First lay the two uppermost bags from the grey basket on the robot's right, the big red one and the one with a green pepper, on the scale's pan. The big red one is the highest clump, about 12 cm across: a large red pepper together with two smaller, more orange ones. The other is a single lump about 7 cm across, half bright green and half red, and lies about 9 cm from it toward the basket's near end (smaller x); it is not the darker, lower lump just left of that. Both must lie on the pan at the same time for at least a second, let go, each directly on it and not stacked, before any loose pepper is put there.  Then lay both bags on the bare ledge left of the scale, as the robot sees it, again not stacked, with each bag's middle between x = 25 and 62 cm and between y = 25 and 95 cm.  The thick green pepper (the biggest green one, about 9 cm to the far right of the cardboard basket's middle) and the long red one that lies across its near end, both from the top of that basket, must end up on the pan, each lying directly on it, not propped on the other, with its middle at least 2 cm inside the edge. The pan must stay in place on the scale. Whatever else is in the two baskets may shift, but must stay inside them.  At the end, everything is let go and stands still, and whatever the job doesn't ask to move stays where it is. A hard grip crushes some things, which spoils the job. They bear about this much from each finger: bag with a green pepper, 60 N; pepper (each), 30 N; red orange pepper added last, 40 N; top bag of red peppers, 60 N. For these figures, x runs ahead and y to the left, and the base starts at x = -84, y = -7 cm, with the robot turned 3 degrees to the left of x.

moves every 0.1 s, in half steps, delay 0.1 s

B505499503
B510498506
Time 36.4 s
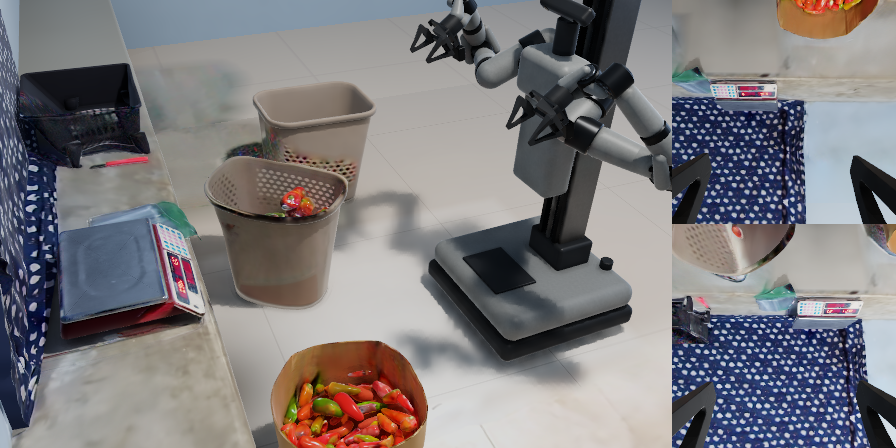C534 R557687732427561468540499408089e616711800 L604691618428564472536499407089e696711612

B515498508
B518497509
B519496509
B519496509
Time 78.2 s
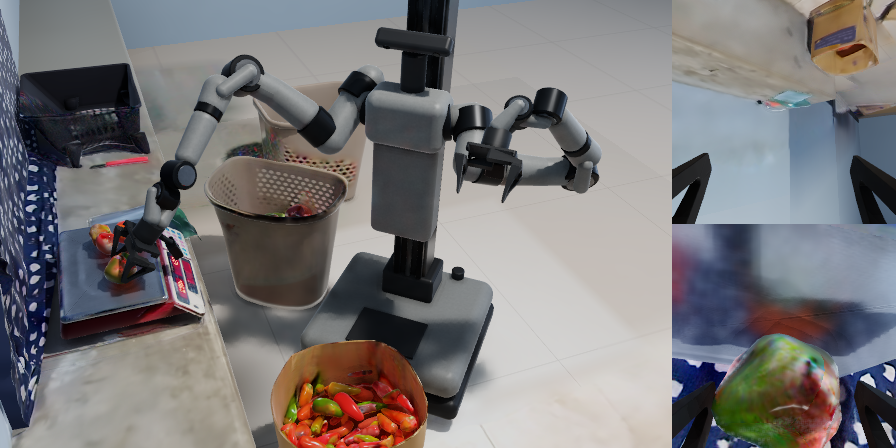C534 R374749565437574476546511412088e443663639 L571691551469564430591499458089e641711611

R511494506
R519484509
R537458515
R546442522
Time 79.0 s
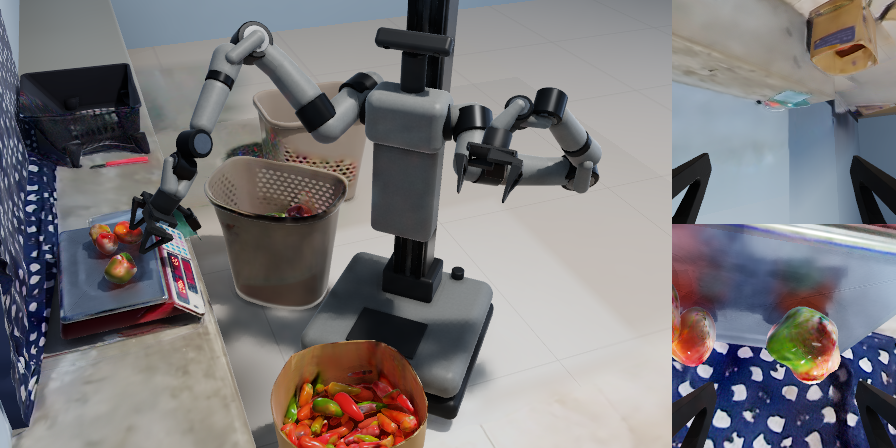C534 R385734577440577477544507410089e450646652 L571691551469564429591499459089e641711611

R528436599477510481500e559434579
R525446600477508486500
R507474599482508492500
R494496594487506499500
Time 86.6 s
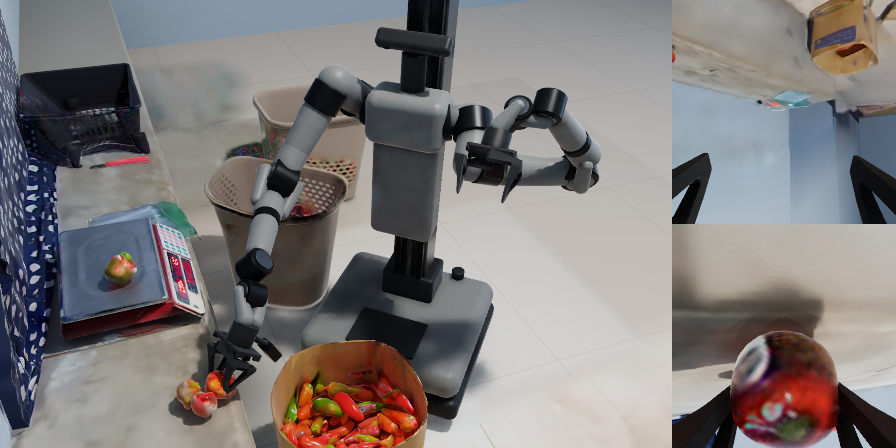C534 R437775501458577452560484422057e465717612 L571691550469564430591499458089e641711611

R488504503
R488504503
R490504502
R491504504
R491504504
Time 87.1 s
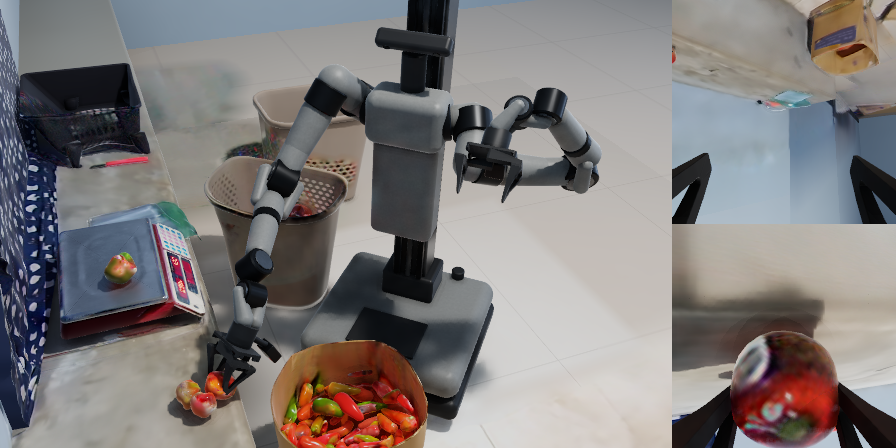C534 R437775501458577452560484422057e465717611 L571691550469564430591499458089e641711611

R491504504
R491504504500500500533
R493502505500500500533
R499498503500500500521
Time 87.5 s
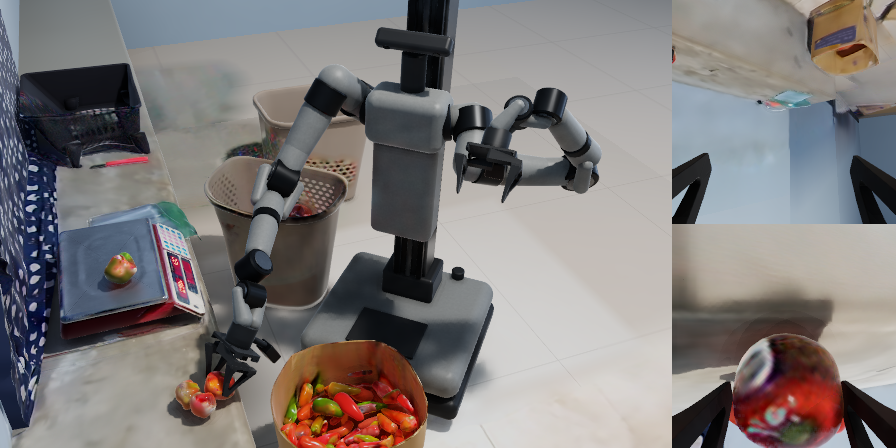C534 R436776501458577452560483421077e465717611 L571691550469564430591499458089e641711611

R500494500
R503490501
R504486505
R511478515
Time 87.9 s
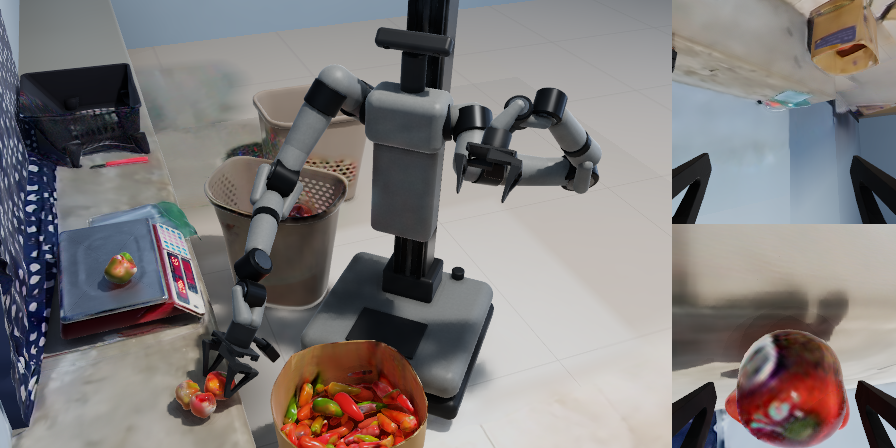C534 R436775501457576451560483422088e464718613 L571691550469564430591499458089e641711611

R518474523
R523462534
R524454542
R504446555504500498500
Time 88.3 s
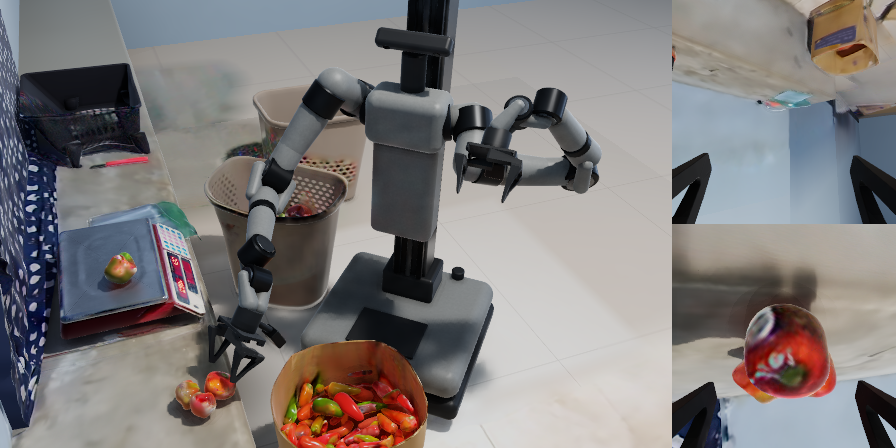C534 R440767505458576451560483422088e459719619 L571691550469564430591499458089e641711611

R485442567506500498500
R452436581507500497500
R438432589509500496500
R428432591512500497500e451466570
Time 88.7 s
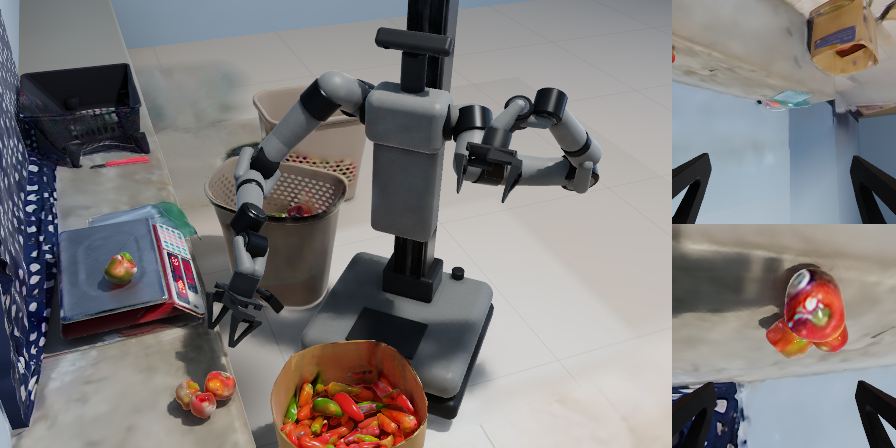C534 R436753518461579453559482421088e450716631 L571691550469564430591499458089e641711611

R432436591511500495500e458462565
R435440588511500495500
R434442591513500495500
R428436591511504495500
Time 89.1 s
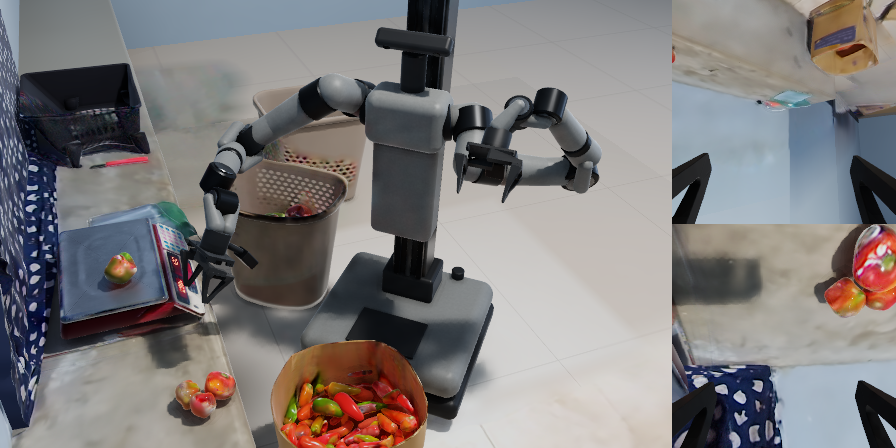C534 R422739535464583458557484419088e441707645 L571691550469564430591499458089e641711611

R427436589511506495500
R428446591511506495500
R424450593511506495500
R416458594511508495500e494446548
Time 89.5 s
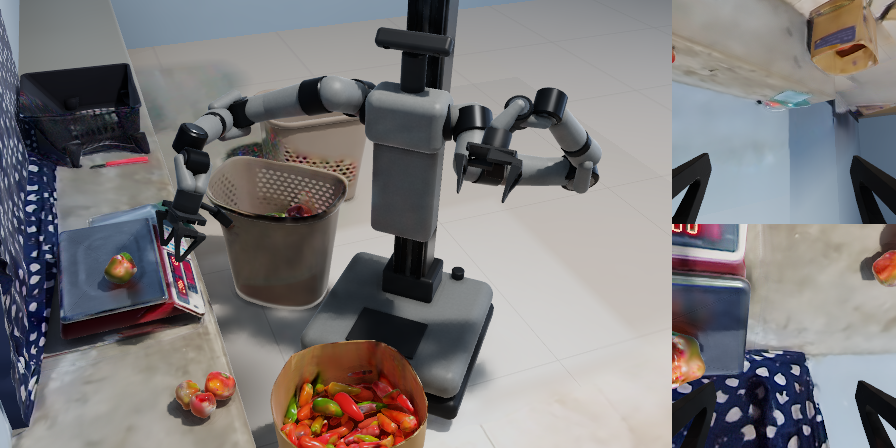C534 R408726553467587464552486416088e437693656 L571691550469564430591499458089e641711611

R417466591509508496500e499456539
R421488581507510497500
R427506570507508495500
R446524542505504496500
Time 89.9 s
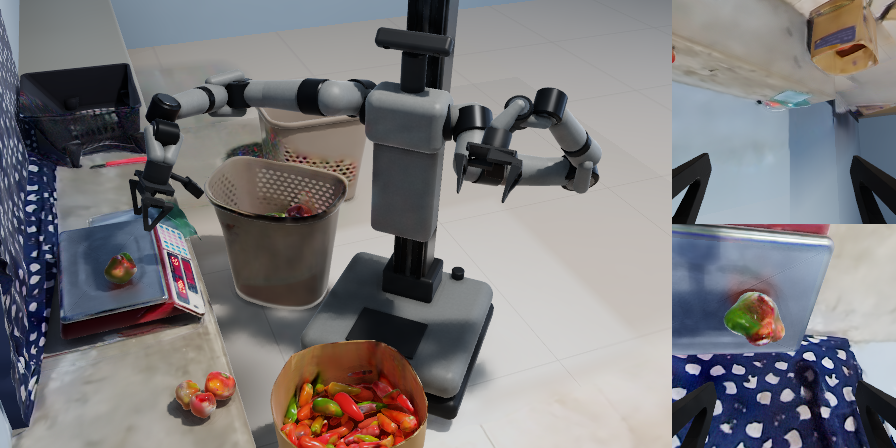C534 R390719570466589471545488412088e436685663 L571691550469564430591499458089e641711611

R460532519
R483536496
R495536489
R506520489
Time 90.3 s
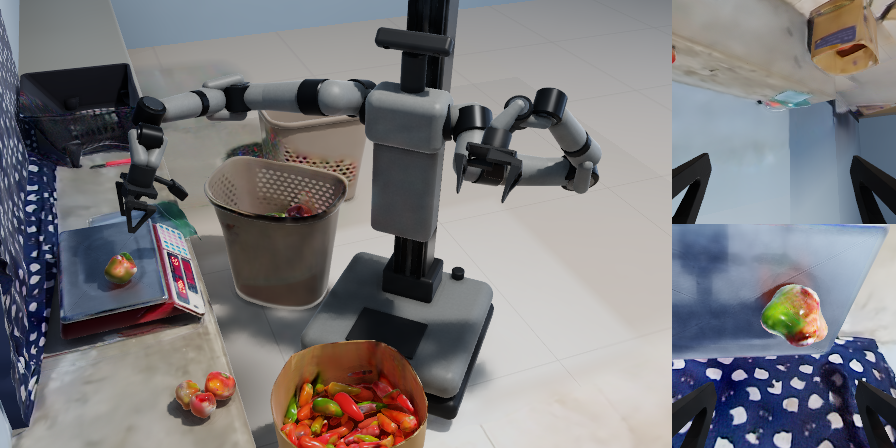C534 R381725574466590473542489410088e436687662 L571691550469564430591499458089e641711611

R508506492
R507500495
R506500498
R506502498
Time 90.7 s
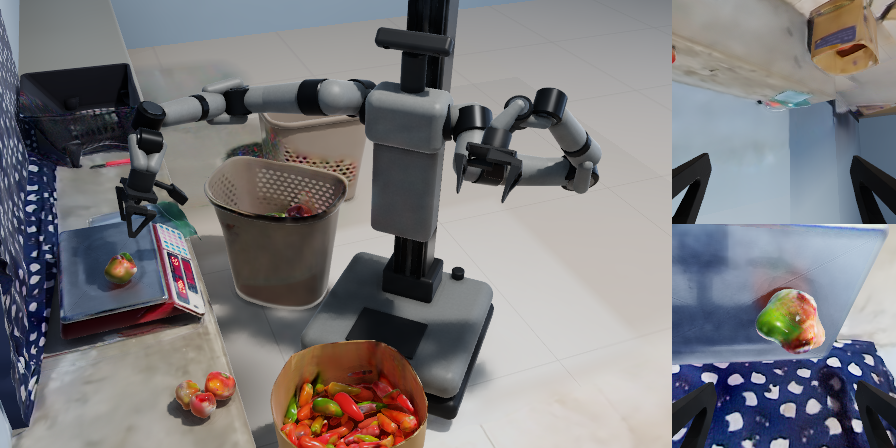C534 R381727574467590473543489410088e436689661 L571691550469564430591499458089e641711611

R506502498
R504500498
hold
hold
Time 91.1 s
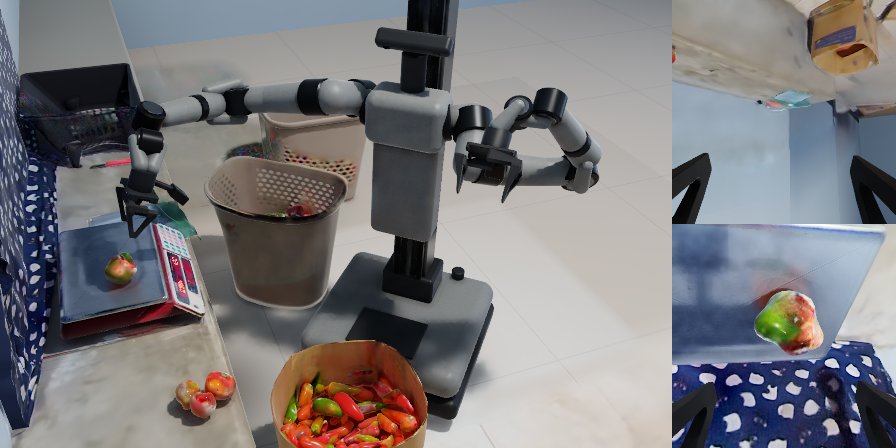C534 R382727573467590472544489411088e436689661 L571691550469564430591499458089e641711611

hold
R500514494
R498530490
R490560481
R483582475
R484584472
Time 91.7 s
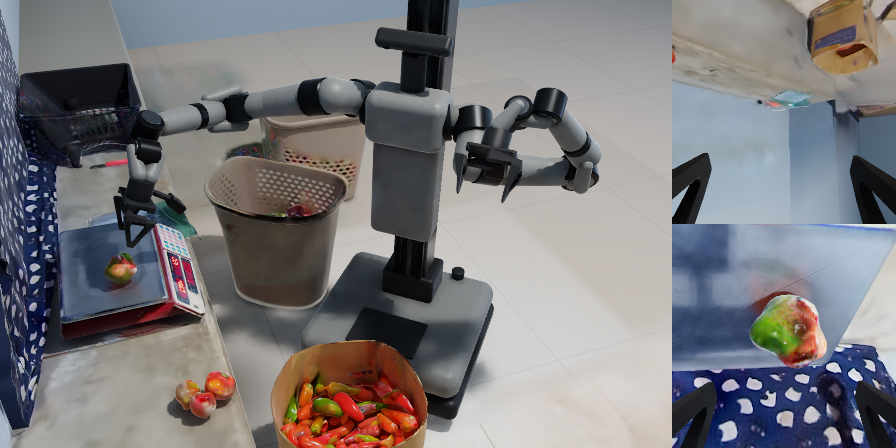C534 R379734571466590473544489411088e437693657 L571691550468564430591499458089e641711611

R486572471
R488540477
R493524483
R495516489
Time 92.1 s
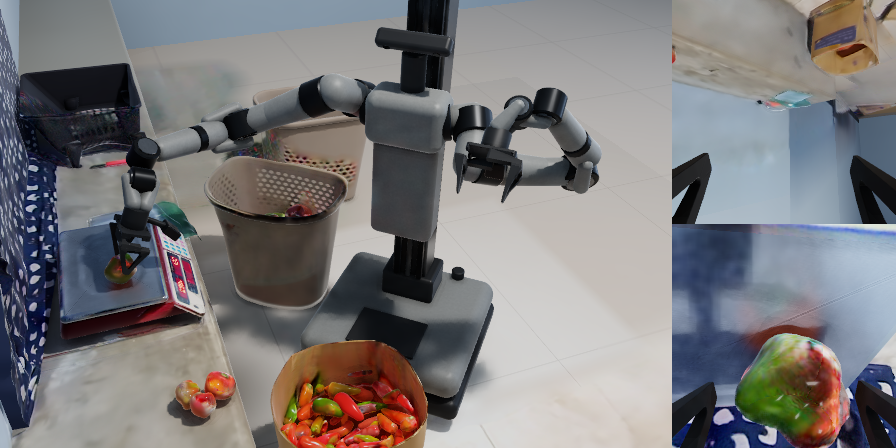C534 R376748567467591473544489411088e438700649 L571691550468564430591499458089e641711611

R493514494
R498508496501500497494
R501502497501500497494
R500498496500500500488
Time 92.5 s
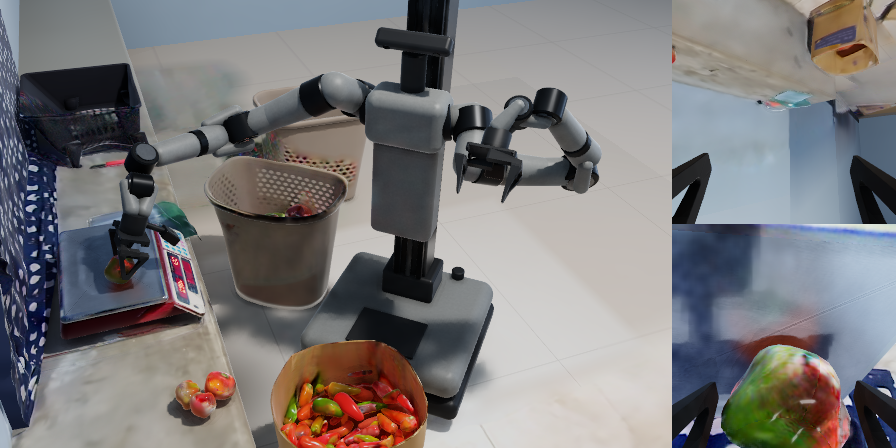C534 R375751566469591473544488411084e439701646 L571691550468564430591499458089e641711611

R499500498498500501488
R500502500500500500488
R498500501500502500488
R498500501500500500488
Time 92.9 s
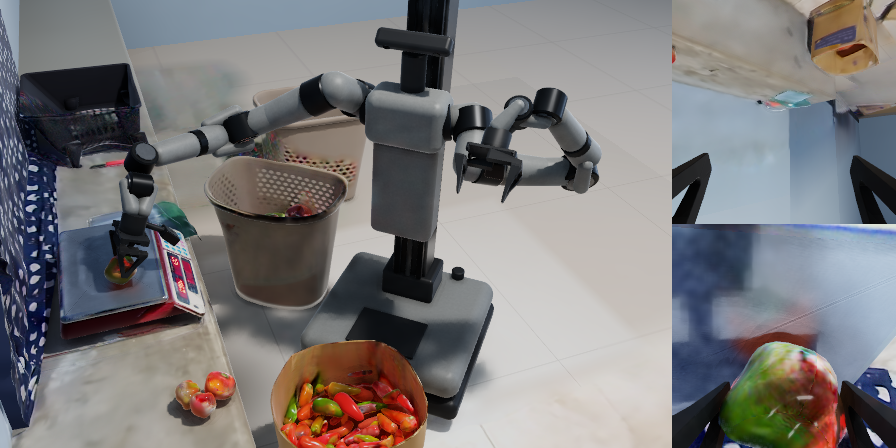C534 R375750566469591472544488411067e439700646 L571691550468564430591499458089e641711611

R498500501500500500488
R498500501501500502494
R498500501501500502494
R498500501500502500494
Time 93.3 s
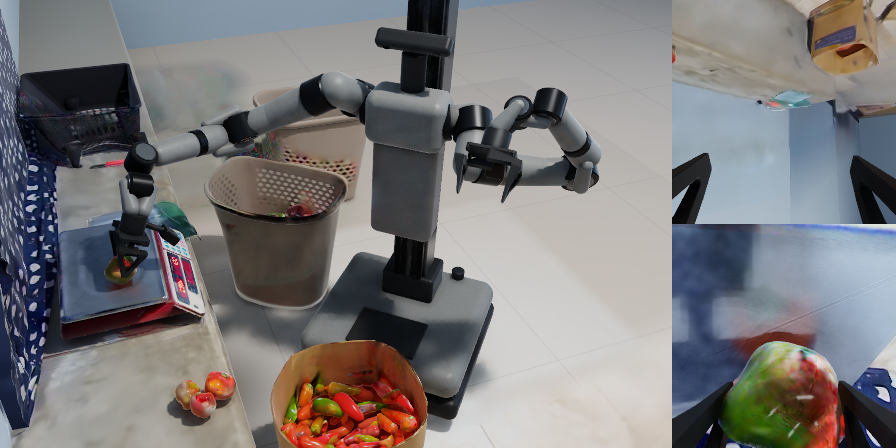C534 R375750566469591472544488411065e439700646 L571691550468564430591499458089e641711611

R500500500500500500504
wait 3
R500486500
R500472500
R500448500
R500424496
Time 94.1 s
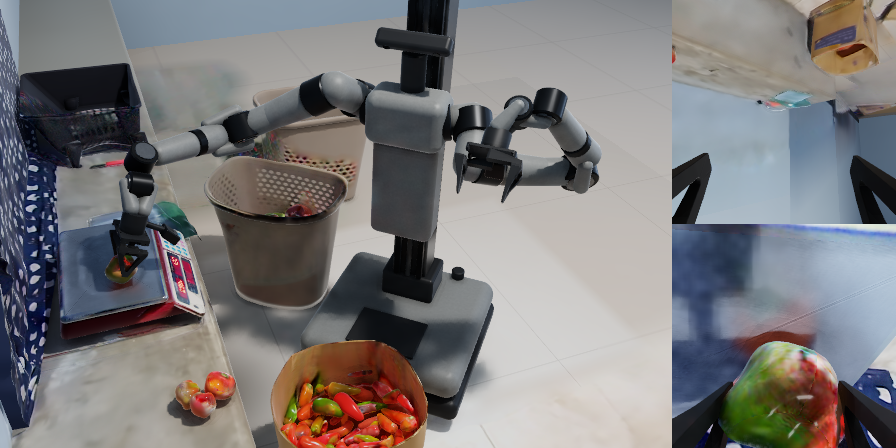C534 R376749566469591474544489411065e439700646 L571691550468564430591499458089e641711611

R513426479
R528444464
R556474437499498503500
R573488417
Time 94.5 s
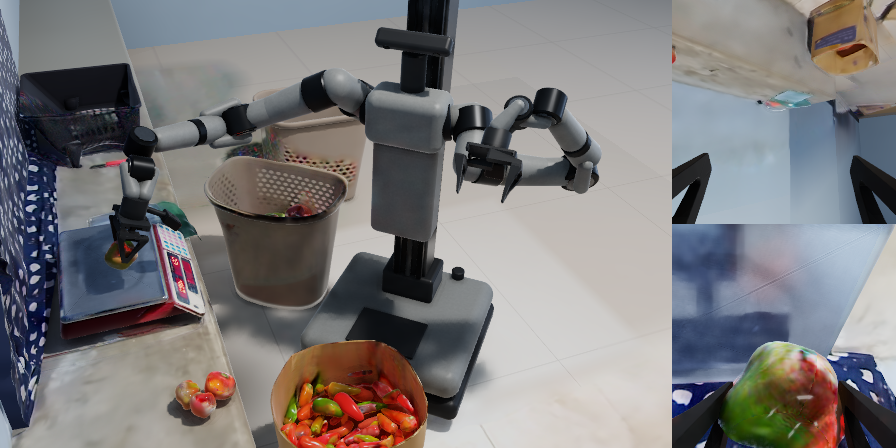C534 R379738562468591474544490411065e439696645 L571691550468564430591499458089e641711611

R592510405496496500500
R591522407496496500500e522550454
R588542415e527556452
R588560419
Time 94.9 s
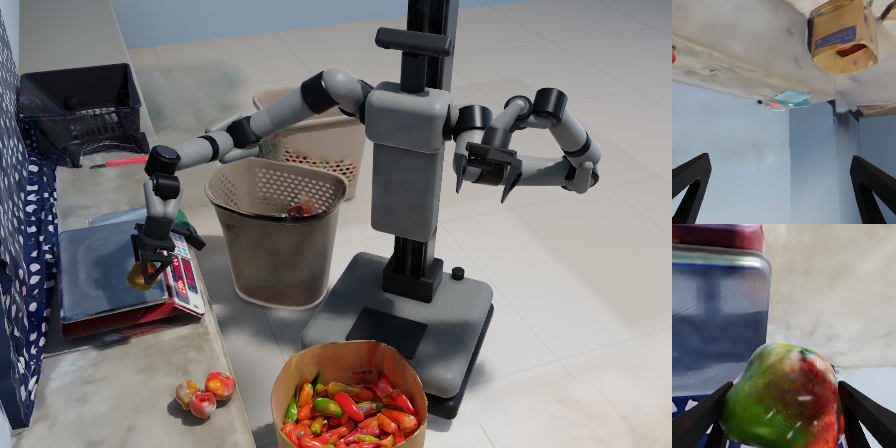C534 R396741544467590472546489412065e442702638 L571691550468564430591499458089e641711611

R585574429
R583578434
R572584445
R564590451
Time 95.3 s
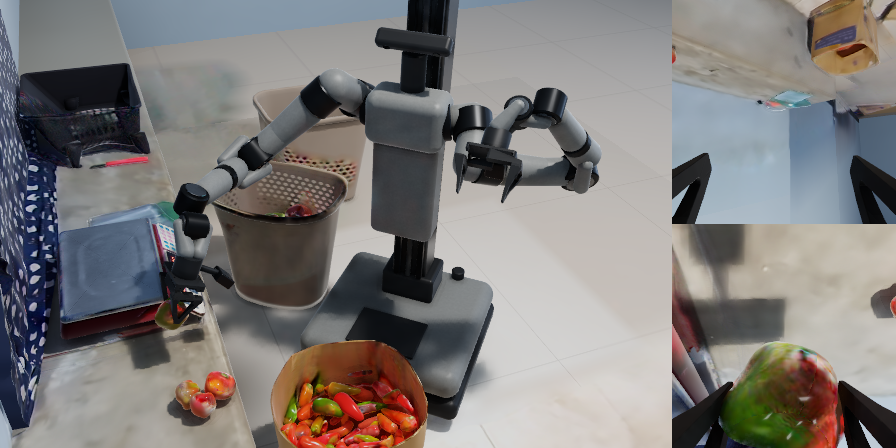C534 R412757531467590473546490412065e448712630 L571691550468564430591499458089e641711611

R538584473
R521572487
R506546493
R500526494
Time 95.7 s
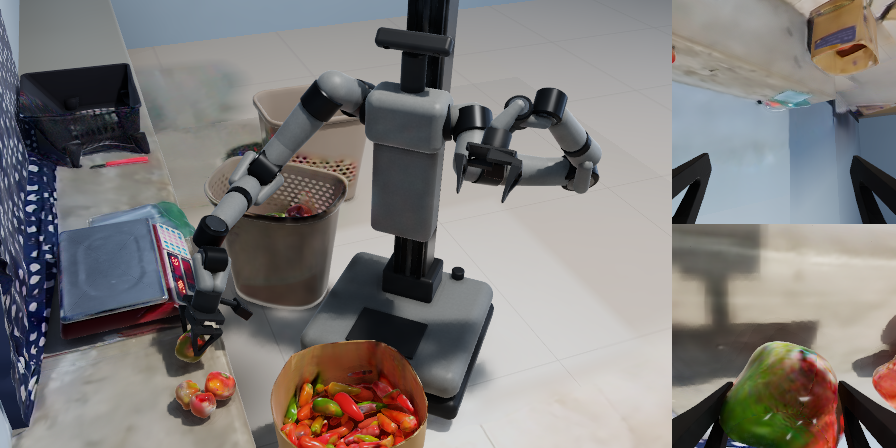C534 R419774527468591473546490412065e453719626 L571691550469564430591499458089e641711611

R502506490
R503498492
R502498495
R502498495
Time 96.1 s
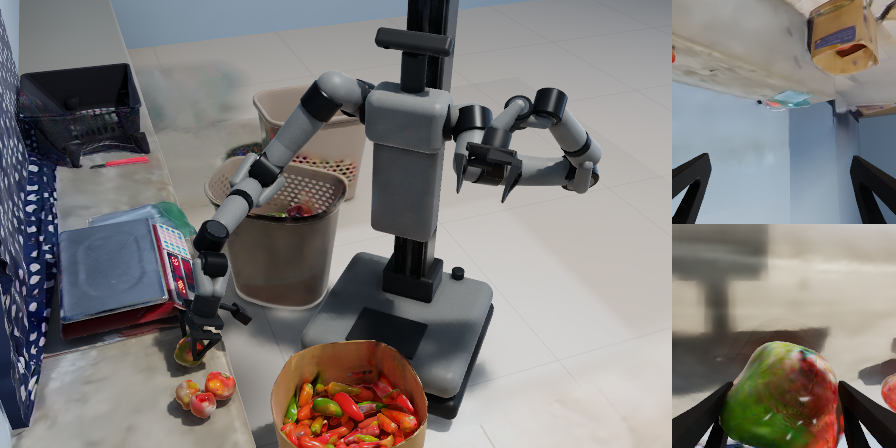C534 R419776527468591473546490412065e454719626 L571691550469564430591499458089e641711611

R502498495
R503498497
R503498497
hold
R501500497499500498525
R501498497500498500525
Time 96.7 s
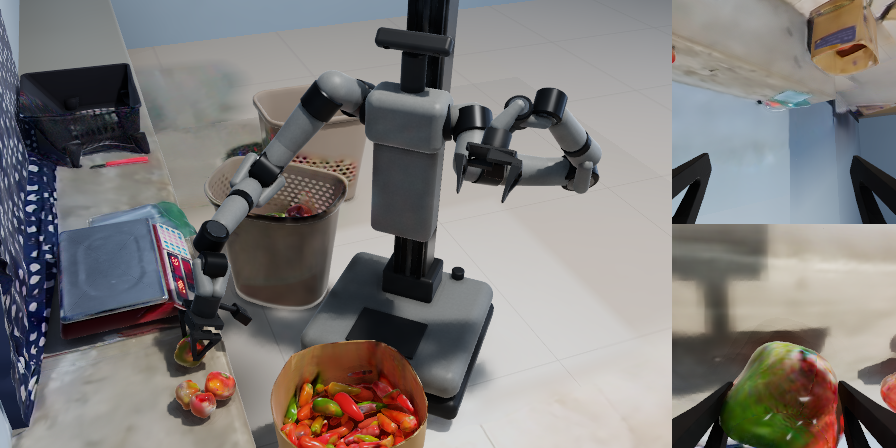C534 R419776526468591472545489412069e454719625 L571691550469564430591499458089e641711611

R500498500500500500516
R502500504
R503490507
R507478510
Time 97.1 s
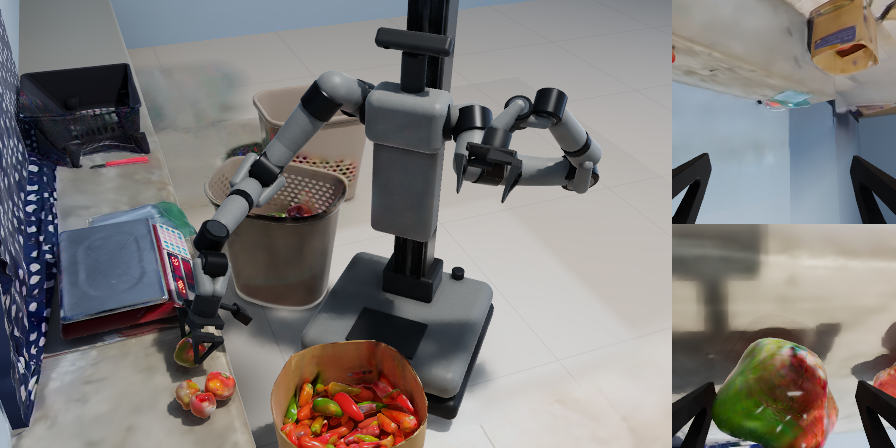C534 R420774525468590471546488412089e454719626 L571691550469564430591499458089e641711611

R511454521
R515438531
R522446532511508495494
R529466533519516490494
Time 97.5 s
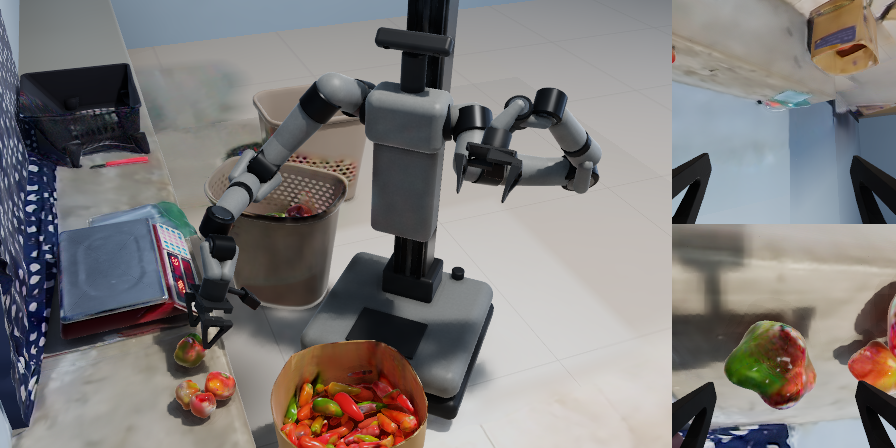C534 R425764528469591472546489412088e452720630 L571691550469564430591499458089e641711611

R551490533526524480488
R569498530528530473488
R578514530529534470488e485450489
R576520531528534473488e474422489
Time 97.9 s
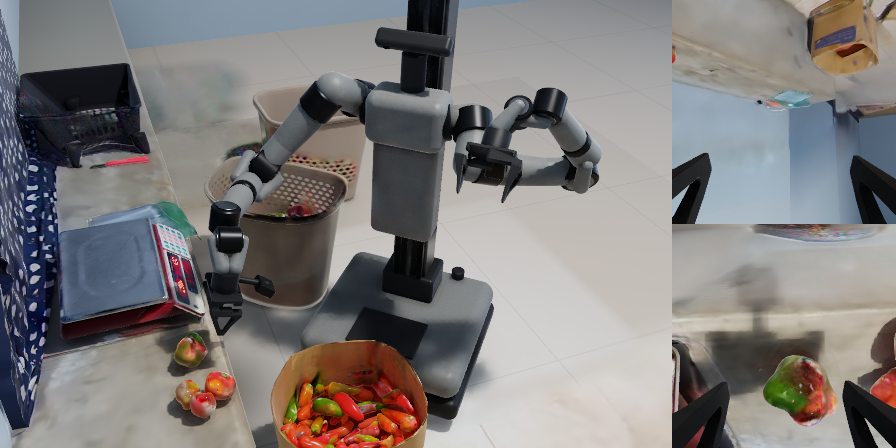C534 R437764535482598495527501404070e452718629 L571691550468564430591499458089e641711611

R559526538523540477491
R559530536519548479500
R584554541517546478500e502500504
R595570545513546479500
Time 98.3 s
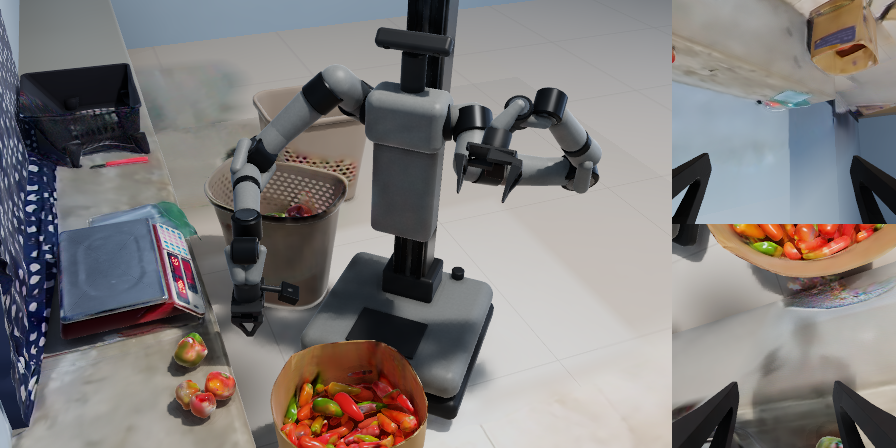C534 R454771542502599513499513401060e450711627 L571691551469564430591499458089e641711611

R591574540502550484500
R591584542496550486500
R597594544492548490500e517550530
R592594544489550494500e524558531
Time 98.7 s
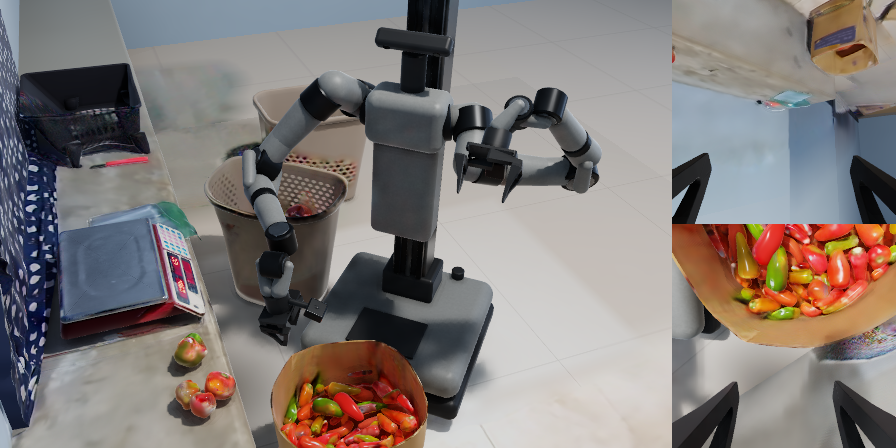C534 R473786549518598509465515407060e453720632 L571691551469564430591499458089e641711611

R590588538486550497500
R587594533480552500500
R599600530478548500500
R598604533480548500500
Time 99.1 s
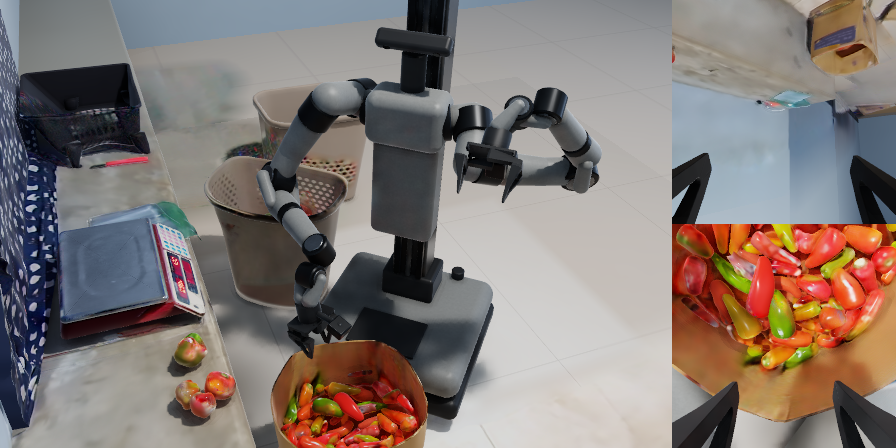C534 R490805555517598489434503425060e463736639 L571691551469564430591499458089e641711611

R574594517483538501500
R561588505488526498500
R530566494494512500500
R515542489
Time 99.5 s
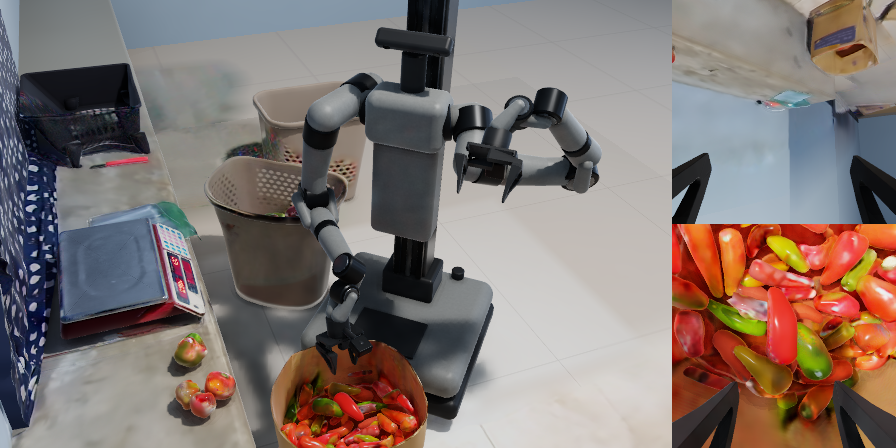C534 R504824559512596476418495443060e483752648 L571691551469564430591499458089e641711611

R502516488
R496504491
R496500495
R496500495
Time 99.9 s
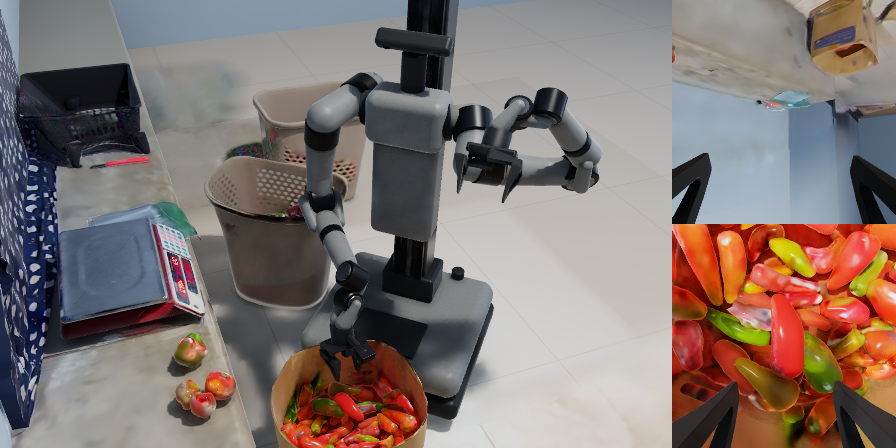C534 R505827558512596475418495443060e487753647 L571691551469564430591499458089e641711611

R497502497
R497502497
hold
hold
hold
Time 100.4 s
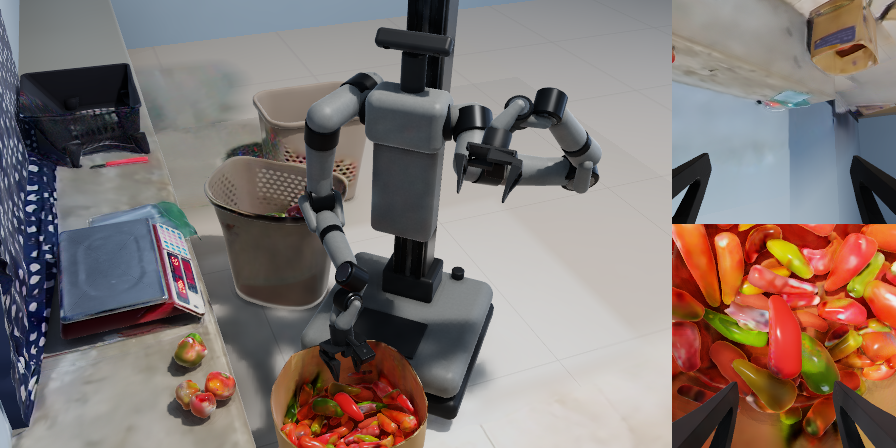C534 R505827557511596475418495443060e487754647 L571691551469564430591499458089e641711611

R498514496
R501528493
R506556489502502499500
R515576483
R516578482
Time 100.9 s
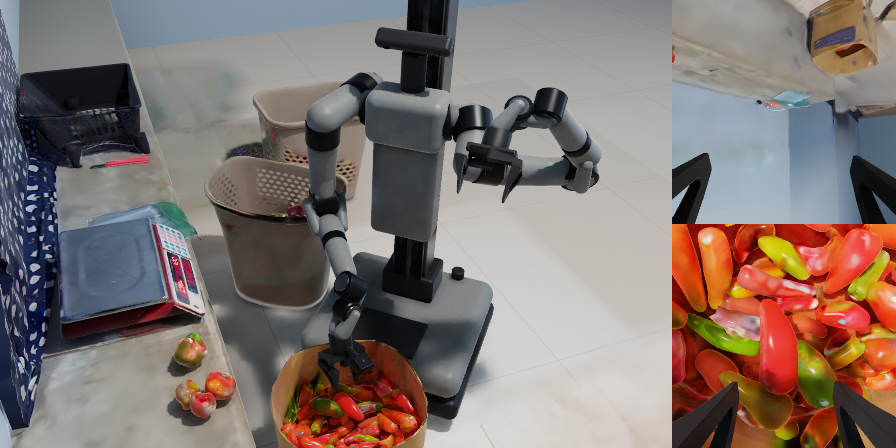C534 R504836555510596475418494444060e491754644 L571691551469564430591499458089e641711611

R518568481
R514548481
R510530483
R506514482
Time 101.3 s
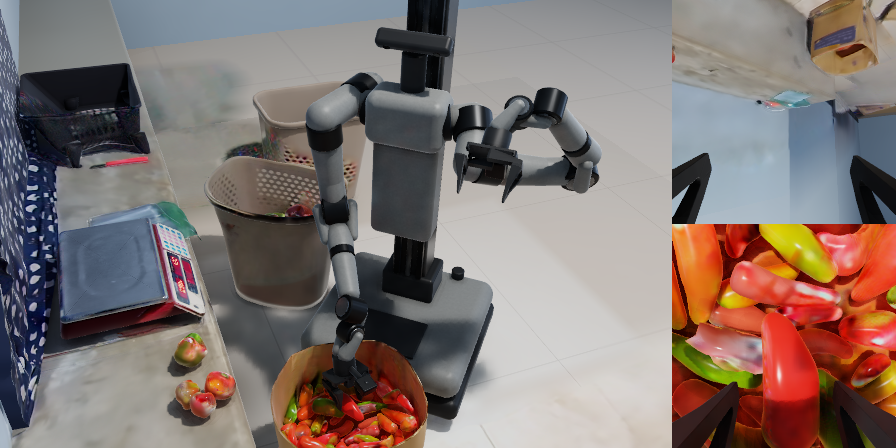C534 R507850554511596476417496444060e497754636 L571691551469564430591499458089e641711611

R503510486
R501510491
R501510493
R500504494498500501495
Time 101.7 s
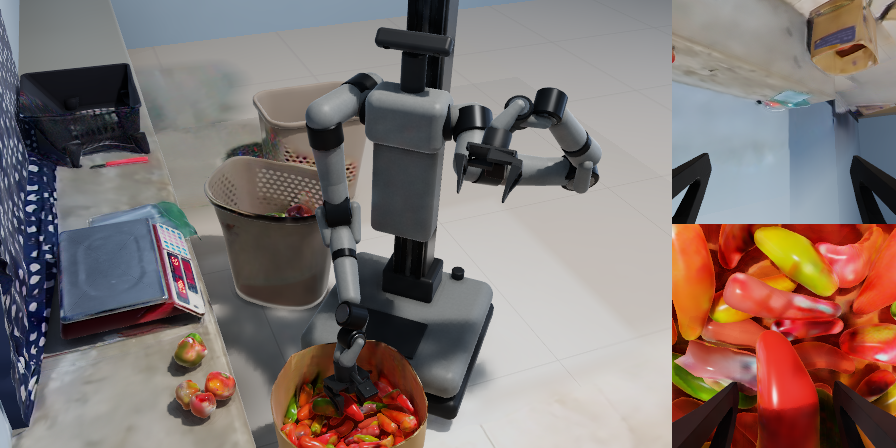C534 R508852551512596475417496444060e499753632 L571691551469564430591499458089e641711611

R499502498500500500495
R498500501500500500492
R499502503500500500492
R498500501500500500492
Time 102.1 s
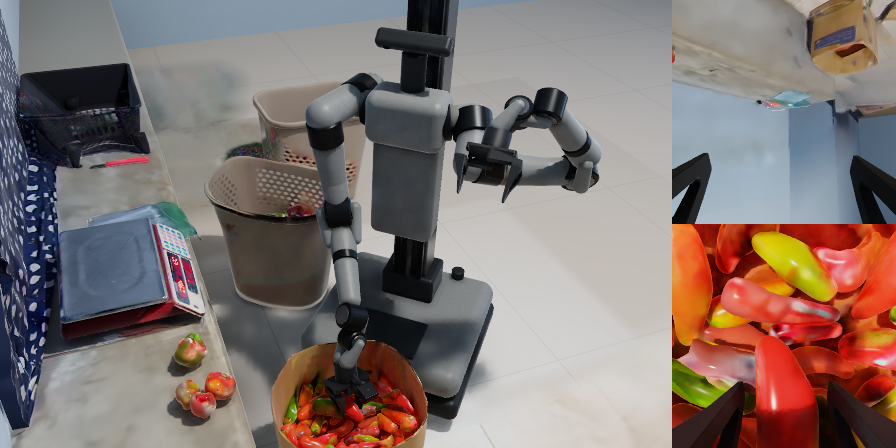C534 R508853551512596475417495444050e500752631 L571691551469564430591499458089e641711611

R497500499500500500492
R498500501500500500492
R500500500500500500492
R500500500500500500492
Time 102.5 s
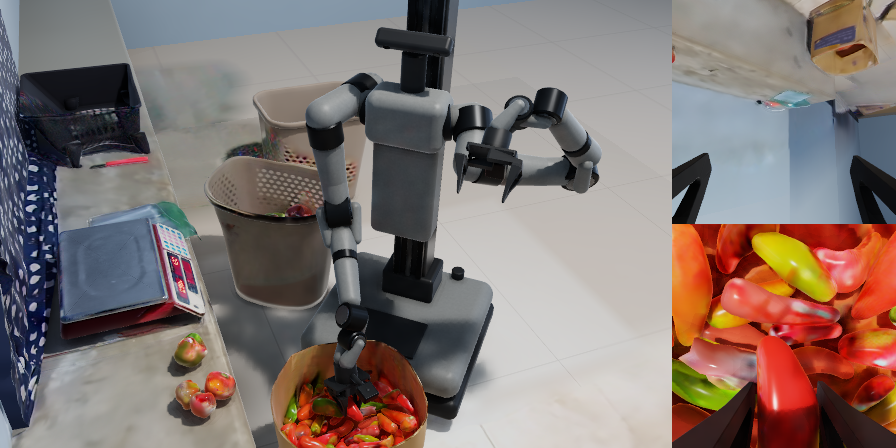C534 R508853551512596475417495444037e500752631 L571691551469564430591499458089e641711611

R500500500500500500492
R500500500500500500492
R503500501500500500495
R500500500500500500495
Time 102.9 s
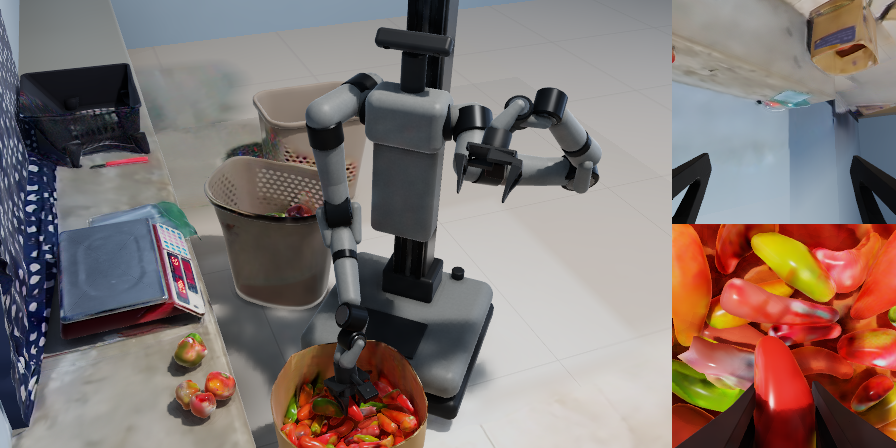C534 R508853551512596475417495444032e499752631 L571691551469564430591499458089e641711611

R500500500500500500506
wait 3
R500492500
R500484500
R499464503
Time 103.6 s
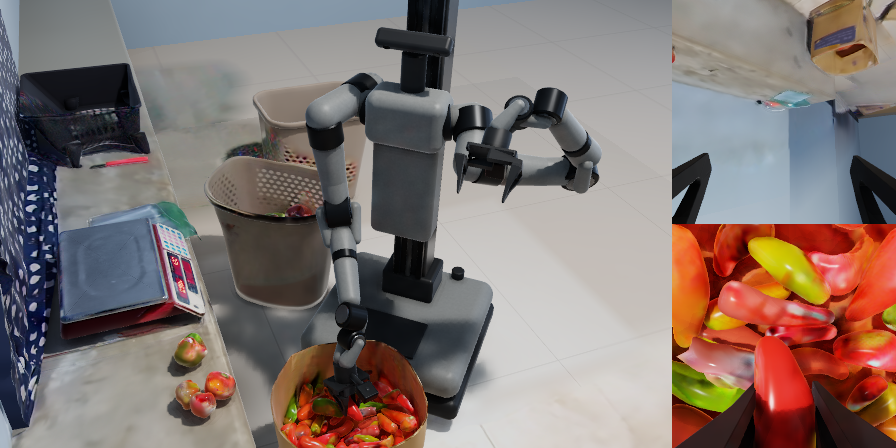C534 R507851550511596473417494444032e499753632 L571691551469564430591499458089e641711611

R502452510
R500430511
R496414510
R476408515
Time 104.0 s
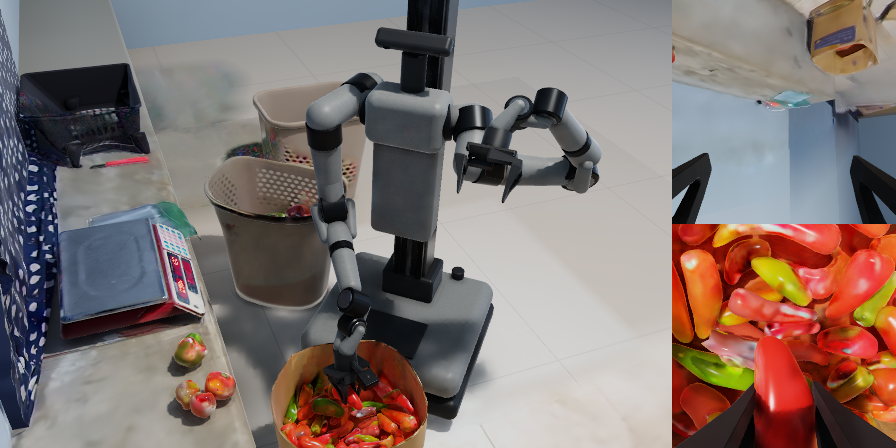C534 R507838549511596473417493444032e494753638 L571691551469564430591499458089e641711611

R452410520504500498500
R420412527506502500500
R407412531507502501500
R404416534507502501500
